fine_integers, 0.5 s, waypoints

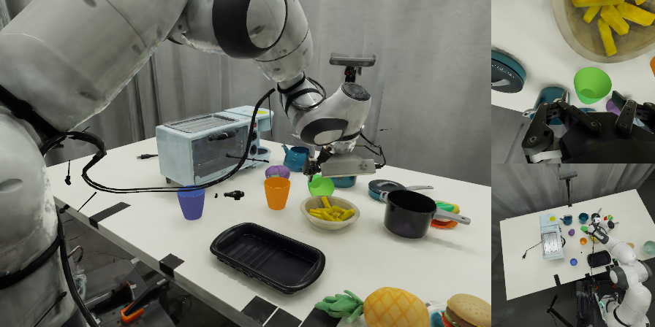R 770 159 65, 31 40 -86, -82 57 -2, 87. Camera 33 -383 466, 58 73 -37, 78 -62 -1
77028,15899,6524,-12345,23378,3058,8735

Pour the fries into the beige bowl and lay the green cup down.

74357,13873,14796,-13569,26182,1341,8760
